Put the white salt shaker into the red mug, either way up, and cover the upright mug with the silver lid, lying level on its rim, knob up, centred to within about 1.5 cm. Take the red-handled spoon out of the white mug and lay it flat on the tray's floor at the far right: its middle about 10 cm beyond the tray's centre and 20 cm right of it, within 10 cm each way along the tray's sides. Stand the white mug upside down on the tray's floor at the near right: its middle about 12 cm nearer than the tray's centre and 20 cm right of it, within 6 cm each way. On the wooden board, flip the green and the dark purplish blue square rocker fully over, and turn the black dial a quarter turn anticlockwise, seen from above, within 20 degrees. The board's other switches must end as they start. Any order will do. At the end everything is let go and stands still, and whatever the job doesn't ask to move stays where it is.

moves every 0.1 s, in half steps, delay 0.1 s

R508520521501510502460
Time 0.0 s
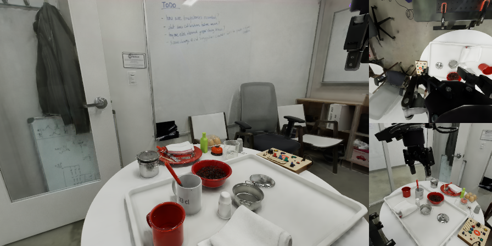C515 R599499348513598516415519450084e630393234

R517538543502518506460
R525556563502526508460
R526552559502524506460
R526556567500526506460
R526554574502528506460
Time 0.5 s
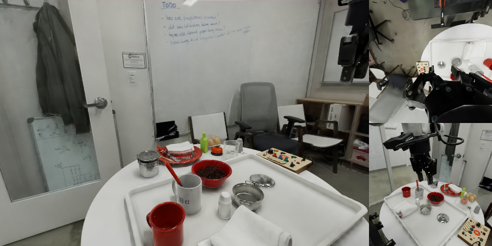C515 R601506354511598515410517459050e627392242

R527558584502532508460
R524548572502526506464
R524552574502526506473
R523554577502528508482
R526558582502532508491
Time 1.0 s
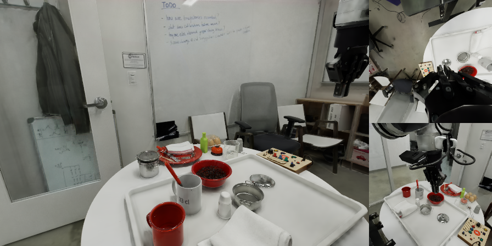C515 R606515364510598515405513473005e623391257

R522548568502526508500
R524552572502528508500
R523554577502530508500
R527560584502532508500
R523550570502526506500
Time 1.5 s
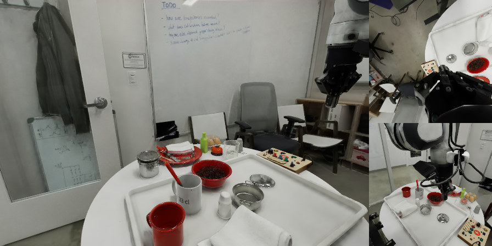C515 R610524375507599515401509489000e620393272

R524554574502526508500
R525558576502530508500
R527562584503532510500
R524552572502526508500
R524554574502526508500
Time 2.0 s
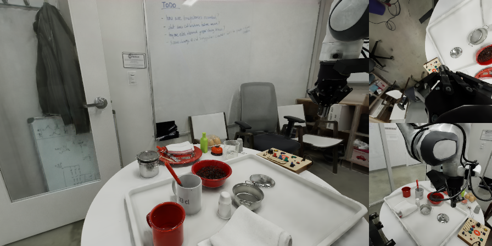C515 R614534386505599515400505505000e618398286

R525556576502528508500
R527562584502532508500
R523552570502526506500
R522556575504528507500
R523558577504528507500
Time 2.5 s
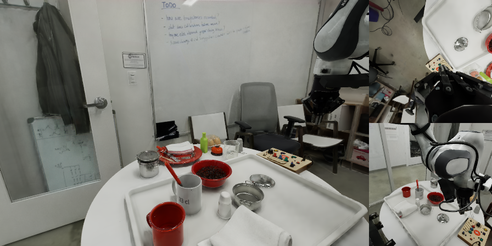C515 R618544397504599515402501520000e617405299

R525562584505532509500
R519552571502526508500
R520556573503526510500
R519560578503528510500
R521564584505532511500
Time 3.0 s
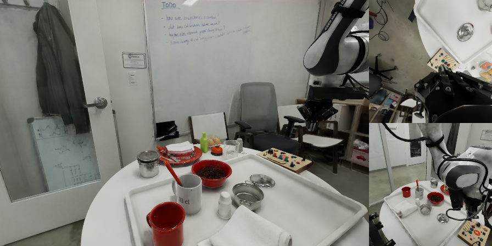C515 R623553407503599516406497535000e617414310

R517554572505526509500
R518560574505528509500
R518564576503528512500
R520570582503532512500
R518558568503526510500
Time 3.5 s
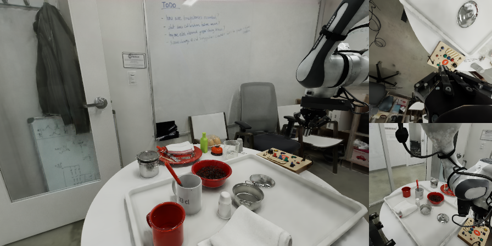C515 R627563418501599517413492550000e619425319

R518566566503526510500
R516570566503528512500
R516574568503530512500
R514566561503526510500
R514564552503522510500
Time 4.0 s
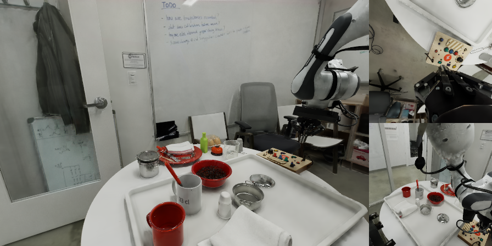C515 R631574427500598519423488562000e620437327

R509558545502518508500
R508550539500514508500
R506544534500512508500
R505536530500510508500
R503530524500510506500
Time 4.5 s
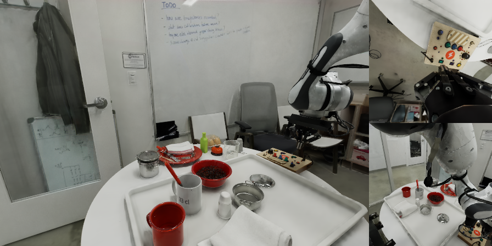C515 R633583433500598520428486568000e622448331

R502526520500510506500
R499522519500508506500
R501522516500508506500
R501522516500508506500
R500518515499506504500
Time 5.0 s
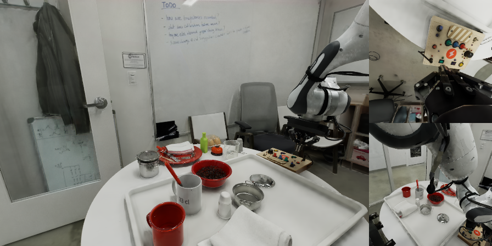C515 R634587435499598521430485570000e622453332

R499512511497506505500
R498508509497504505500
R498504507497504505500
R499504504497504505500
R499504502497504505500
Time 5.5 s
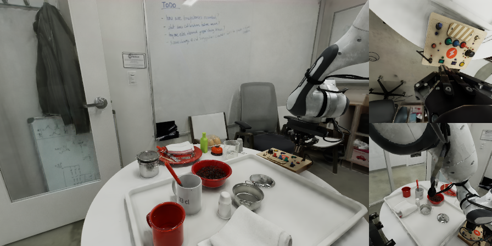C515 R634589436499598521431484571000e622455333

R499502502
hold
hold
hold
hold
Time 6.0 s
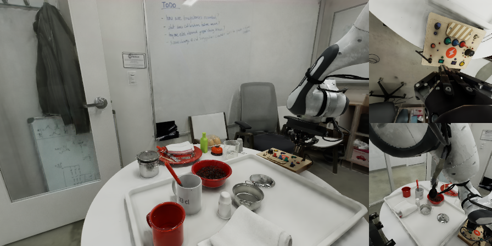C515 R634589437498598520433483572000e623456333

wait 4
R499510498
R497520497
R497526497
R498530501
R501526504
R502522506
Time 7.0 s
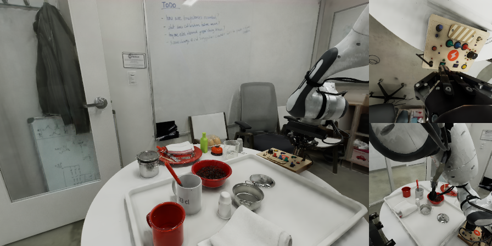C515 R633593435497598519433484572000e623458333

R502518506
R502516506
R503516503
R502518501
R502518501
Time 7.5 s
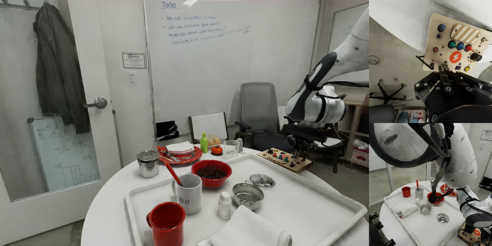C515 R633595435497598518433485572000e623460334

R502518501
R501516502
R501514504
R501514504
R501514502
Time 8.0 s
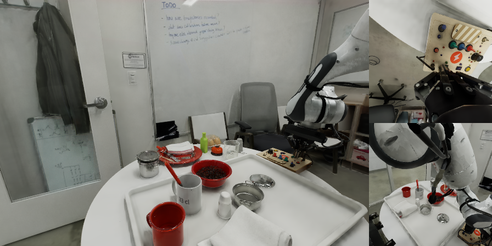C515 R633596435497598519433484573000e623460334

R502514501
R502514501
R502514501
R502500501
R502488499
R501472498
R501458498
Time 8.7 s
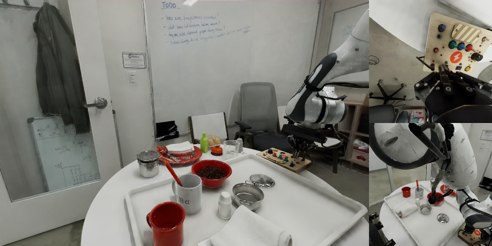C515 R633596435497598520433484572000e623461334

R488462522
R473466543
R474472539
R469482545
R472494546
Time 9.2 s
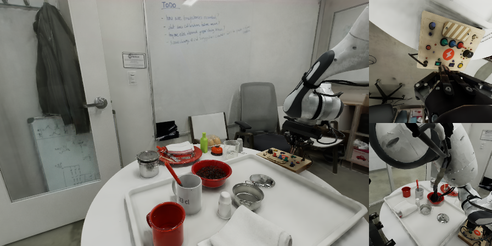C515 R631592440496598521433481572000e623461334

R477500549
R485500542496498495500
R496508528498498492500
R503514518498496492500
R507516508498498492500
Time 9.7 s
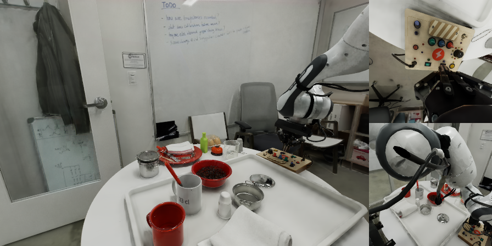C515 R626593447494597522434480572000e621468334

R507514504496498493500
R509508502496498493500
R508506500496498493500
R509510495496498493500
R508514491496498493500
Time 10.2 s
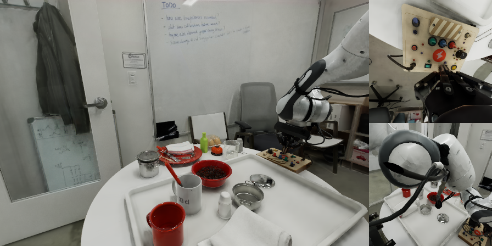C515 R626596447495597522434480572000e620471335

R508514491496498493500
R508514491496498493500
R508514491496498493500
R508514491496498493500
R508514491496498493500
R508514491496498493500
R508514491496498493500
R508514491496498493500
R508514491496498493500
R508502491496498493500
R508488491496498493500
R508474491496498493500
R507458489496498493500
R480440496496494480500
R452422502495490468500
R435430500492488465500
R434446495491490469500
R452462493493494475500
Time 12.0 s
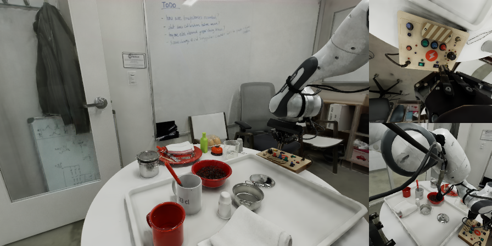C515 R618590450503598522429487569000e614469334

R480474496494496479500
R498478499494498481500
R504480501495498483500
R501482504497498484500
R497484505497498484500
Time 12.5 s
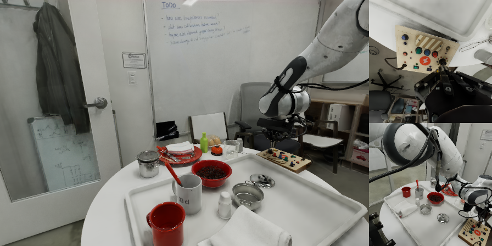C515 R611588449510598520426494567000e607469333

R493486506497498484500
R493486506497498484500
R500486506498498486500
R506484505498498488500
R511484503499498490500
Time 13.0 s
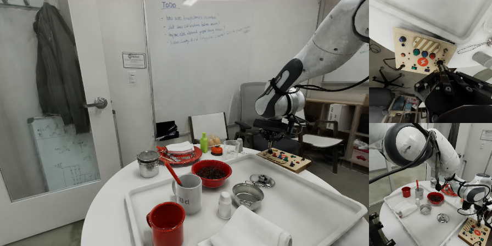C515 R608588449513597520426496567000e605470333

R513482502499500490500
R513482502497500490500
R511482503497500490500
R509484502498500492500
R504488501
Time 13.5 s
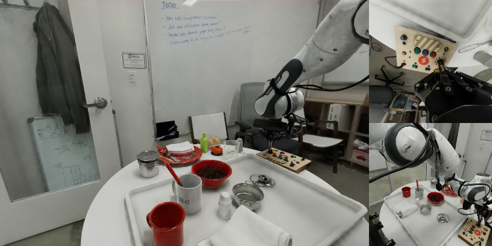C515 R609587450516597519425499566000e604470333

R502494499
hold
hold
hold
hold
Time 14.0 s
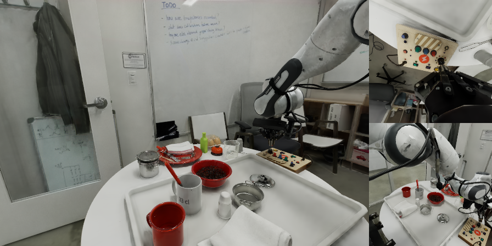C515 R609586450517597519425501566000e604470333

R500504500495500506539
R499510502492500509539
R499520504491500511537
R497530509493498512528
R495530510497496509519
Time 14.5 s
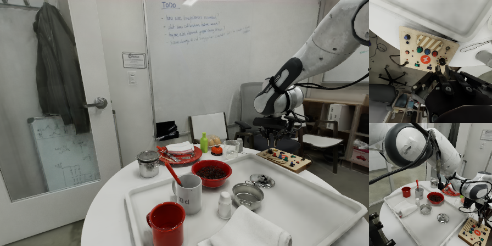C515 R610586449517597514426503568024e605472333

R493534511498496509511
R490534509500494508500
R490532509500494508500
R490526509500496508500
R492524509500496506500
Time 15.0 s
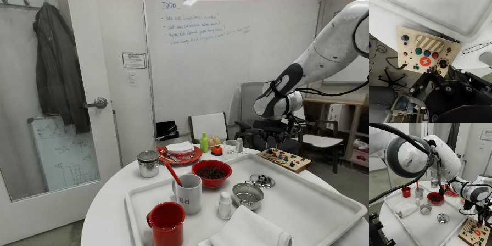C515 R610591449516598513427503568039e607477333

R492524509500496506500
R492526507502496508500
R493522506502496508500
R493518506502496508500
R492512509502496508500
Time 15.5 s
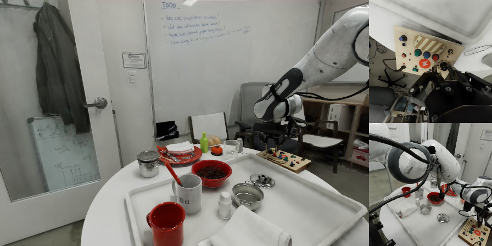C515 R610594449516598512426504567039e608481333

R493508511502496508500
R493508511502496508500
R492508509502496508500
R493508506502496506500
R495506506
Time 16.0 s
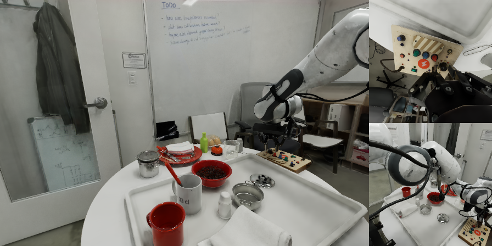C515 R610594450515598513426502567039e608482333

R495504504
R495502504
R496500501
hold
hold
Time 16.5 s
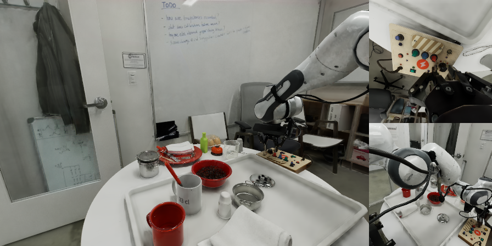C515 R610595450513598513425501566039e609483333

hold
hold
hold
R501500498500500500461
R501500498500500500461
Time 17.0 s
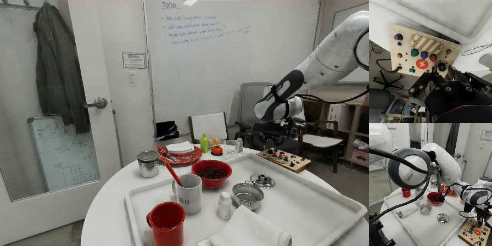C515 R609595451513598514425500566038e609483333

R501500496498500501464
R501500496498500501473
R501500496498500501476
R501500496498500501476
R501500496498500501476
R501500496
R501500496
R501500496
R501500496
R501502496
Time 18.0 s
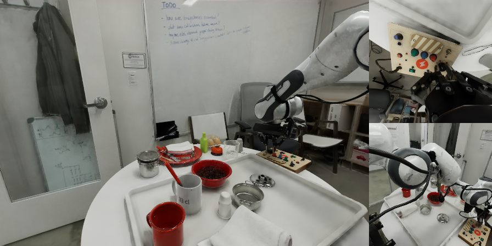C515 R609595451512598514425500566024e609483333

R501504496
R501504496498496501490
R501506496498492501490
R501506496496482501490
R501506496494474502490
R501506496494464502490
R501506496494456502490
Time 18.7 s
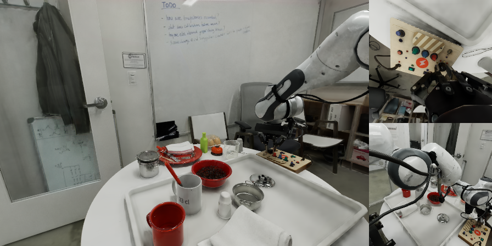C515 R609595451510598514419500559024e610483333

R501506496494452502490
R501506496496450501490
R501506496496448499490
R501506496498448499490
R501506498498448499490
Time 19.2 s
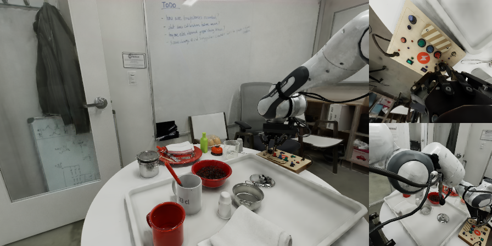C515 R609595451504599513405499532024e613482333

R501506498499448498490
R501506498499448498490
R501506498499448498490
R504506499501448498490
R504506499501448498490
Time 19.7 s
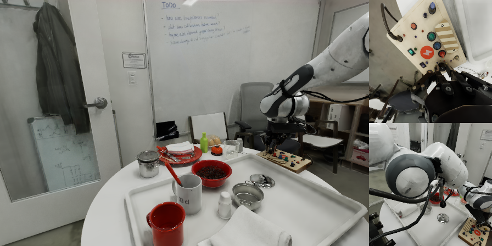C515 R609595451499599513400499499024e616482334

R504506499501448498490
R504506499501448498490
R504506499503448497490
R504506499503448497490
R504506501503448497490
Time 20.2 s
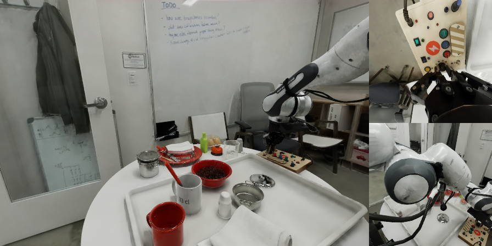C515 R609595450494599513406498466024e619482334

R506506500504450499490
R509506502504450499490
R511506501506450498490
R513506502506454498490
R514506504506458498490
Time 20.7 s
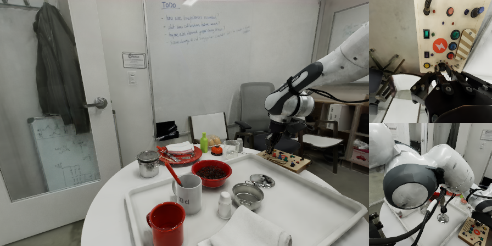C515 R608595450488599512422498438024e621482334

R512504505504468499490
R512502505504476499490
R512502505503486497490
R512502507501492498490
R512502507
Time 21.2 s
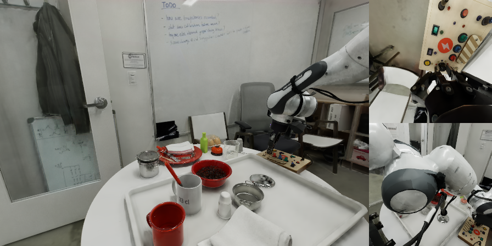C515 R608595450484598512434498425024e624482334

R512504507
R512504507
R512502507
R511502509
R511502507
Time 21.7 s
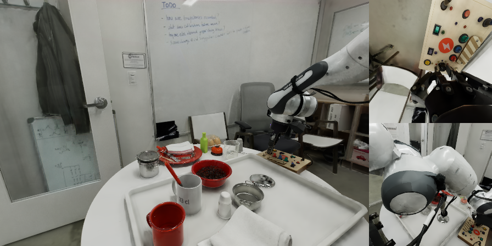C515 R608595449484598511436498423024e624483334

R511502507
R511502507
R508502506
R506502505
R503502503
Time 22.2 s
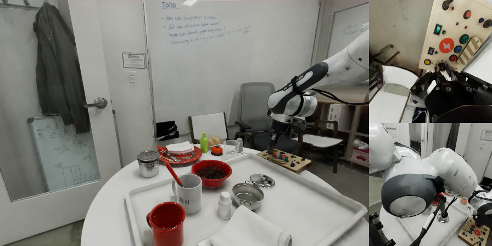C515 R609595450485598512436499423024e624484334

hold
hold
hold
hold
R499500498499500498534
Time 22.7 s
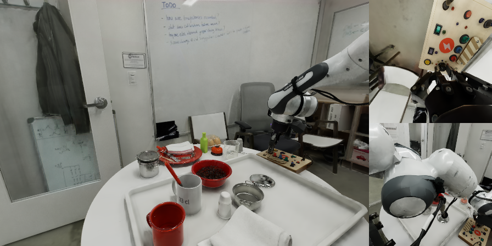C515 R609595451485598512435499424024e624485334

R499498498499500498534
R499478498499500498534
R499458498500500500527
R478432475499498498518
R460410451497498497510
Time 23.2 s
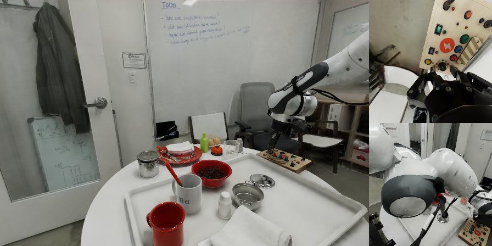C515 R609594451485598513435500424052e624483334

R444418423495496497500
R435430400493496496500
R435448386493496496500
R452464395494498495500
R458470394494498495500
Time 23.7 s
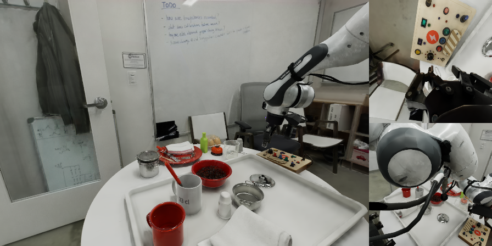C515 R598584445486598512437500423058e622465334

R460472395494498493500
R455470392496498493500
R466470408496498493500
R464470406498498492500
R465468404498498492500
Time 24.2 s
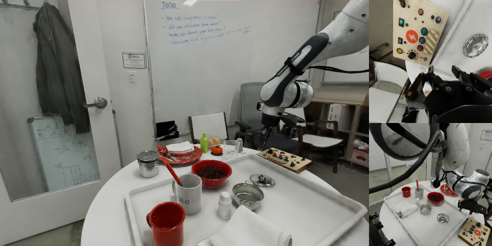C515 R588583432487599509439499421058e619453332

R461470399498498492500
R472470412498498494500
R471470410498498494500
R469468409500500494500
R465468402500500492500
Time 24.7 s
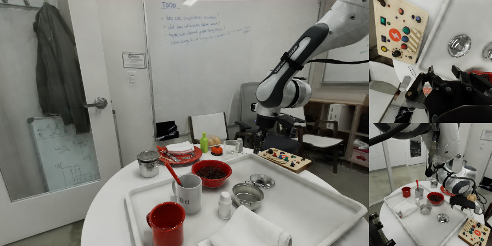C515 R578582420489599507441499420058e614445329

R472470414500500492500
R469468411500498492500
R469468411500498494500
R466468406498498494500
R477470417
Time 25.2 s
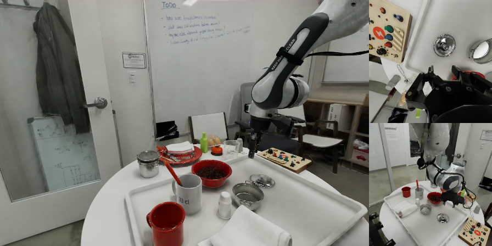C515 R567580408491599505442499418058e608439326

R475470416
R474468414500500494500
R468468407500500494500
R476470419500500494500
R474470418500500494500
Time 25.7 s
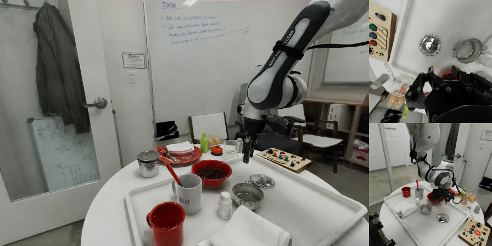C515 R558579396493600503444498417058e602434322

R475470418500500494500
R469470411500500494500
R479470423
R477470421503500495500
R476468419503498495500
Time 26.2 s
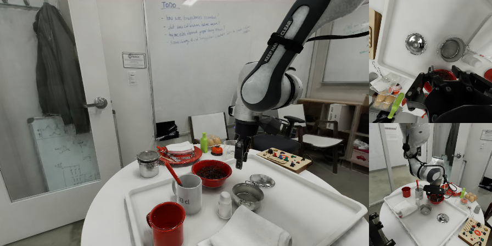C515 R548578384495600501445498416058e596430318

R470468413
R480470425501500496500
R479470423501500496500
R477472423501500496500
R477472421500500494500
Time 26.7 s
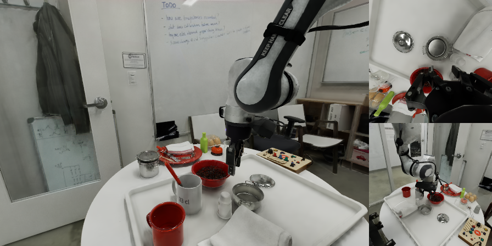C515 R538576372497600501447499415058e590427313

R483474428
R489482436
R499488446501500496500
R507492454
R509494462
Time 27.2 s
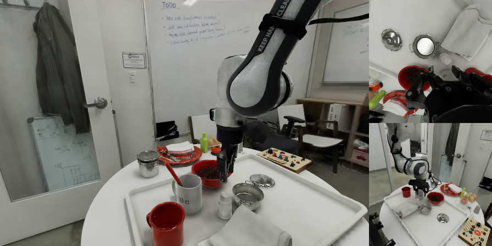C515 R530576362498600500448499414058e585425309

R511494467
R510494472501502498500
R511494474
R511496474
R511498474
